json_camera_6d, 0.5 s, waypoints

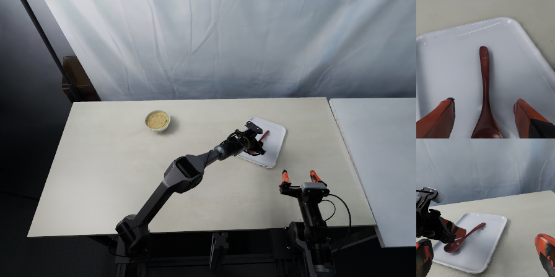R 328 129 884, -1 -75 67, 99 6 8, 100. L 223 6 1141, 54 -11 83, 71 60 -38, 52. Camera 1021, 1 -54 -84
{"right": {"position": [0.328, 0.129, 0.884], "rotation": [0.105, -0.663, -0.741, 0.994, 0.064, 0.084], "gripper": 0.100}, "left": {"position": [0.223, 0.006, 1.141], "rotation": [0.455, -0.796, -0.399, 0.706, 0.595, -0.384], "gripper": 0.052}}

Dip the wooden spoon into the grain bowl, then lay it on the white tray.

{"right": {"position": [0.328, 0.129, 0.884], "rotation": [0.105, -0.663, -0.741, 0.994, 0.064, 0.083], "gripper": 0.100}, "left": {"position": [0.203, 0.002, 1.098], "rotation": [0.441, -0.793, -0.421, 0.708, 0.596, -0.379], "gripper": 0.060}}
